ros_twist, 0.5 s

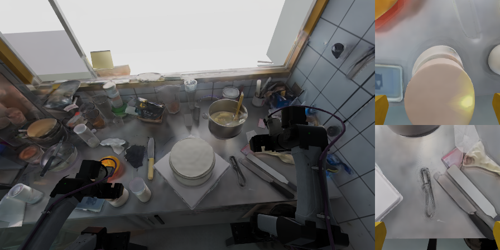R 267 -386 314, 47 1 -88, -1 -100 -1, 93. L 193 317 140, 28 -3 -96, -11 -99 0, 92. Camera -75 -54 880, 65 -2 -76, -7 -100 -3

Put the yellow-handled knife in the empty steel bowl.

right_twist: {linear: {x: 0.000, y: 0.000, z: 0.000}, angular: {x: 0.00, y: 0.00, z: 0.00}}
right_gripper: {position: 0.093}
left_twist: {linear: {x: 0.115, y: -0.034, z: 0.027}, angular: {x: 0.01, y: -0.04, z: 0.08}}
left_gripper: {position: 0.081}
